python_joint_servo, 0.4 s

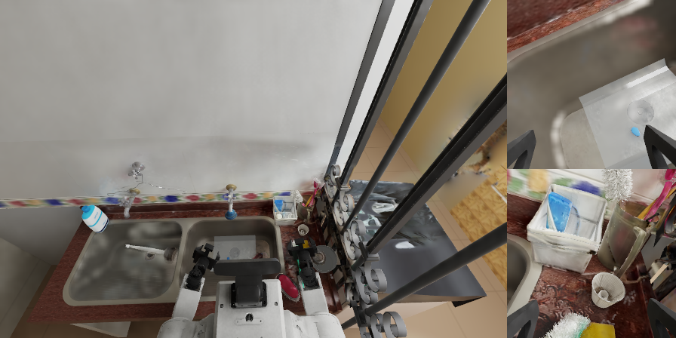R joints 28 -14 -3 142 2 -41 0, 435 -259 135, 96 -2 -27, 5 -96 27, 89. L joints -27 21 0 -135 -1 45 11, 438 217 38, 84 -18 -51, -34 -91 -24, 89. Camera -70 -20 1220, 68 -1 -73, -3 -100 -2
right.servo_j([0.496, -0.251, -0.052, 2.487, 0.038, -0.709, 0.004])
right.gripper.move(0.089)
left.servo_j([-0.478, 0.372, -0.004, -2.359, -0.022, 0.784, 0.197])
left.gripper.move(0.089)

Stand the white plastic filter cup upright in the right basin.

right.servo_j([0.576, -0.219, -0.092, 2.530, 0.022, -0.574, -0.014])
left.servo_j([-0.394, 0.581, -0.028, -2.375, 0.148, 0.946, 0.357])
